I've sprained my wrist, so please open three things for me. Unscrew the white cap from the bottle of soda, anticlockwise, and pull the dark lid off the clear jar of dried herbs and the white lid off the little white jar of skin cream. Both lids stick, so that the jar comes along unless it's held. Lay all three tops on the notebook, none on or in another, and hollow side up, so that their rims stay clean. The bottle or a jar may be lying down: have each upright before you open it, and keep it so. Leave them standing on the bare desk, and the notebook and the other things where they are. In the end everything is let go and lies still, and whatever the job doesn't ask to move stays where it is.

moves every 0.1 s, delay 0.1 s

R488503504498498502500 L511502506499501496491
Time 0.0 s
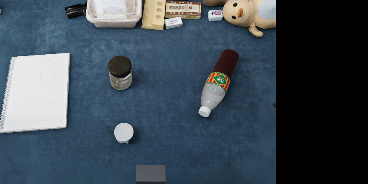C561 R591641335456572555528453584098e618579256 L407639318533583545479460589105e387569250

R476507508496496503500 L521504513498501491491
R459512515494493506500 L537507523498503485494
R448514519492491507500 L547509528497503481500
R442515520491490508500 L552510531496504480500
R442515520491491508500 L551511531496504480500
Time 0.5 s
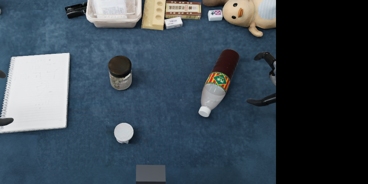C561 R574647341446572542522464591098e616580264 L423642327553575540474469592095e388574257

R443516520491491508500 L551511531497504480494
R442516520492490508500 L551511530497504480494
R443516520492490508500 L551510530496503480500
R443516520491491508500 L552510530496503480500
R443516520491491507500 L552510531496504479500
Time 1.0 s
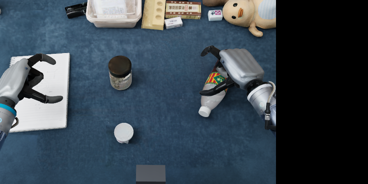C561 R545655351430568521511481598098e607585280 L449647343579553532472486595089e394586269

R443516519491490507500 L552510530496504480500
R443516519492490507500 L547509527497504483500
R444516519492491507500 L542508523497503484500
R454513515494492505500 L523505513499502492500
R465510511496493503500 L509501503
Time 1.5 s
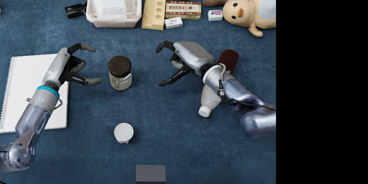C561 R517662361419559499497497600098e591590293 L472652356593527524475500597089e406597280

R482506505498497501500 L500500501
R493502500
hold
hold
hold
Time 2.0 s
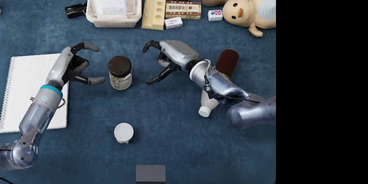C561 R510664363418557494493500600098e584592296 L473652357594526524475500597089e407598281

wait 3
R494502500500498500500
R487503499500496500500
R476506496500493499500 L506502499500497500500
R470508495500492500500 L512505498500494500500
R470509495500495500500 L519509499499493498500
R473510494 L520511503499494499500
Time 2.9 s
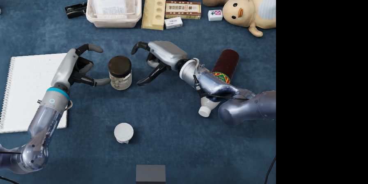C561 R501666363419557488485500599098e577594298 L476653356592526528471499596089e410601280

R475509494 L521511505499497499500
R477508496 L519510507
R485505497 L511507505
R493502498 L506503502
R498501500500500500460 L501501501500499500460
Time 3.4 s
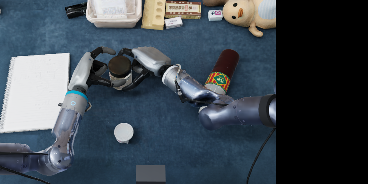C561 R491670361419557487484500599098e570598297 L485658358591526532467500594089e419608281

R498500500500500500460 L501501500500500500460
R498500499500499500460 L500501500500500500460
R498500499500499500460 L499501500500500501460e501498505
R499500499501499500460 L499501500500500501460e501498505
R499500499500500500460 L500501500500500500460
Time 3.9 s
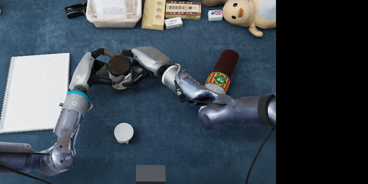C561 R491670361419557487484500599063e569598297 L485658359591526532467500594061e420608282

hold
hold
hold
hold
L500498500
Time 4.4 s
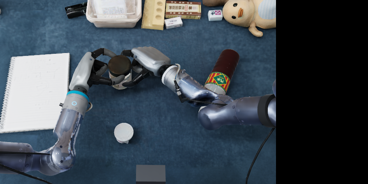C561 R491670361419557487484500599063e569598297 L485658359591526532467500594061e420608282

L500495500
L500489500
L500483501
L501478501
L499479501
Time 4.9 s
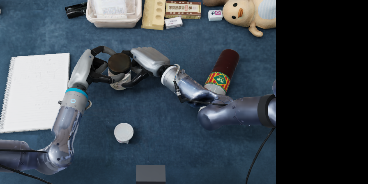C561 R491670360419557486484500599063e569598297 L485654358591526531467500595061e418606283

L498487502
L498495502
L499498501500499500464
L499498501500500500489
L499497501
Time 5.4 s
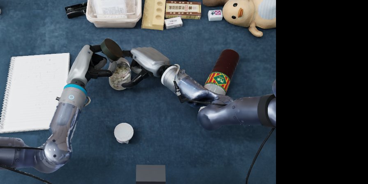C561 R491670360419557486484500599063e569598297 L485650358591526532467501594001e416604283

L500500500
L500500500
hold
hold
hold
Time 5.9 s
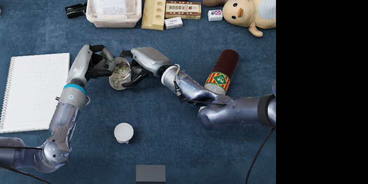C561 R491670361419557487484500599063e570598297 L485650358591526532467500594000e416604283

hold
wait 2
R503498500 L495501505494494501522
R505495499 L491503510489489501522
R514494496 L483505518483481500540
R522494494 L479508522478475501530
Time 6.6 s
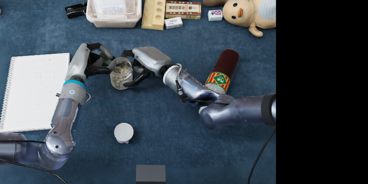C561 R493669360419557486484501599063e572597297 L482651361587532538457509590022e417604285

R528497493 L479507523476474500540
R527499492 L480508521476474500530
R519503494 L481507520478476500534e535485536
R510505497 L485507517479478500523e535478536
R503503498 L491503511487486500512
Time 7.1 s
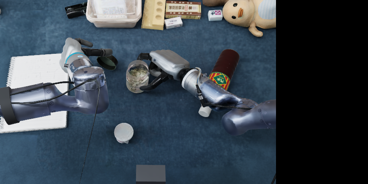C561 R504669357419557487484501599063e580595296 L471655373564554555424537553080e431602297

R499501498 L498501504494494499500
R498500498501499500536 L499503500497498500500
R499501498500499500536
R499501498500499500527 Le500493505
R499500498500500500507 Le499494505
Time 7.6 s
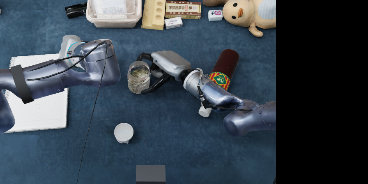C561 R505670357419557487484500599087e580596295 L469656375559558556419541542084e436598302

R498499499
R499499500
hold
hold
hold
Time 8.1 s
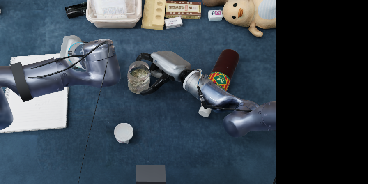C561 R505670357419557487484500599089e580596295 L469656375559559555419541542084e436597303

hold
hold
hold
R507497501 L503506498500499500500
R514494502 L506513497500497500500
R526491505 L511521495500498500500
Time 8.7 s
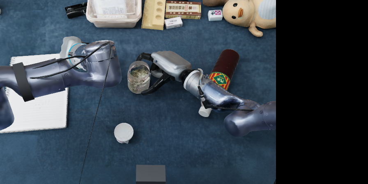C561 R506669357419557487484500599089e581595296 L469657375558559557418541541084e438597303

R531488506 L512525494501498501500
R526491505 L512525494e517502501
R516494503 L512523495e515499503
R506498500 L508516496
R503499500 L506511497
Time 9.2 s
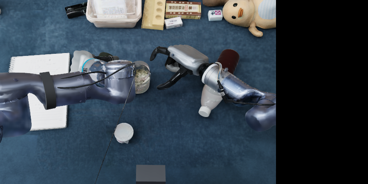C561 R516665359419557487484500599089e587590296 L474669373555559559417540539084e446599303

L503505499499501500460
L502502499500501500460e501493506
L501500499500500499460e500493506
L501500499499501500460
L501500500500500500460
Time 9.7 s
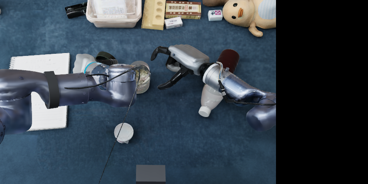C561 R517665359419557487484500599089e587590296 L475671372556559558417540539062e447598304

L500500500500500500460
hold
hold
hold
hold
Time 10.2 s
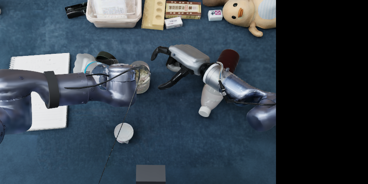C561 R517665359419557487484500599089e588590295 L475671372556559558417540539062e447598304

R503501489500501499496 L500494500
R507503477499502497500 L500488500
R506504462498505496493 L489484497495503505490
R505504453499507494494 L480484493490506511490
R490500450500507497491 L464489489485509517490e484473514
R478495454501506499493 L458494484480513522490e484471514
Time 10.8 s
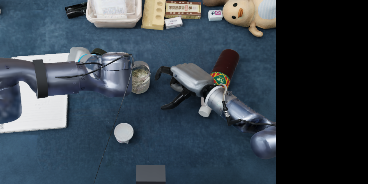C561 R519667342425566492489500599083e596591288 L470665370553571547416535542062e443593307

R464492457501504500491 L453495483479514525490
R458491461500502500494 L456495484479515524490
R458495463 L456498484479515525490
R461500464497500501500 L455500486480515526490
R475502476497500500500 L456503485481515526490
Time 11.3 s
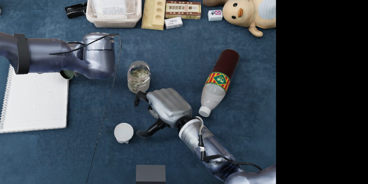C561 R501665321427569496493497600071e592603280 L446664361519598501418515556062e439582312

R487501488 L456504486481515526490
R497502497 L457504485481515527490
R498501499 L459504485482515527490
L468507489486512521490
L477509492490509516490
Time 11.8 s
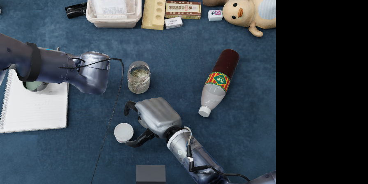C561 R496665316427568495493499600071e588607278 L423665353468589469432501574062e443584311

L488514496495505508490
L497518498
L500514500
L500509499
L500504500500500501523
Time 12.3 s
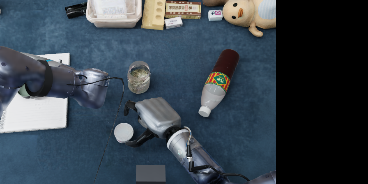C561 R496665316427568495493500600071e588607278 L419671351457583465437499577062e447590309

L501503499499500500523
L502503499499500499519
Re499498504 L501501500500500500506
Re499498504
hold
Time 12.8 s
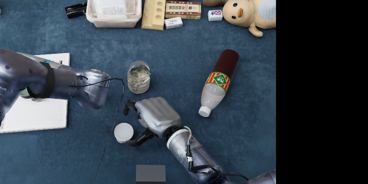C561 R496665317427568495493499600071e588607279 L419672351456583465437500577074e447591308

hold
hold
R499506499499498501500 L500492501
R497510499499497501500 L500484500
R495517499499496501500 L507480496505501494500
R491521498499495502500 L516481491509502488500
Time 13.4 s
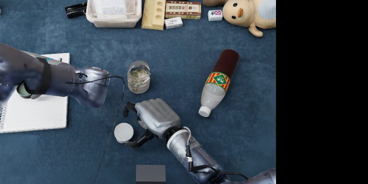C561 R495668317426567493491501600071e587606280 L420669351458584466438500578074e444588309

R492521497499494501500 L523487484513505482495
R492518497500495501500 L531493480517507477495
R495510498500497501460 L534498477516508474494
R497504498500498500460 L535499478516509473495
R498500500500499500460 L535500477514510473493
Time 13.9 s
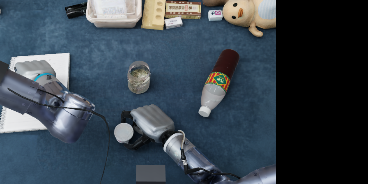C561 R493676316425565487484502599040e584608280 L437665342495600495447502585071e429583308

R499500500500500500469 L537501476513510472500
R499500500500500500469 L537500475513509471500
R500500500500500500469 L539501472512509470500
L540500469511508470500e481528466
L540500468511507471500e486531462
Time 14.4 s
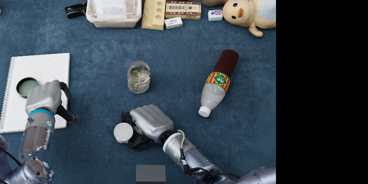C561 R492676316425565486484502599035e583608280 L457665329548587515463504593065e418592297

L541499467512505471500
L542498466512505471500
L538497468511504475500
L533498472510503479500
L519498484505501488500e505516473
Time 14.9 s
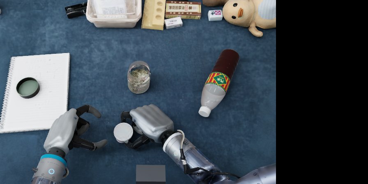C561 R492676316425565486484502599035e583608280 L477664314584548524472501596065e417608279

L505500494e497504486
hold
hold
hold
L504503502
L508506503
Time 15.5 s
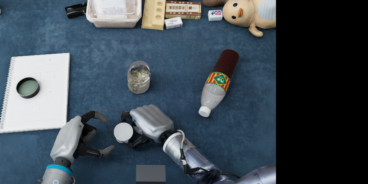C561 R492676316425565486484502599035e583608280 L480664311587542525473500596065e419611273

L515510504
L519512505
L517510504e509508490
L513508503e504506489
L506504502500500500460
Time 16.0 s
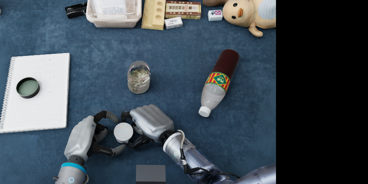C561 R492676316425565486484502599035e583608280 L487668314587542525473500596065e423614271

L504501500500500500460
L501501500500500500461
L500501500500500500461
L500500500500500500461
hold
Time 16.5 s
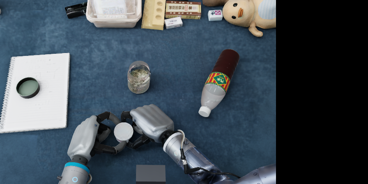C561 R493676316425565487484502599035e583608280 L488669314587542525473500596043e424615270

L500498500
L500495500
L500489500
L501484501
L500481501e489495497
L499480501e488495495
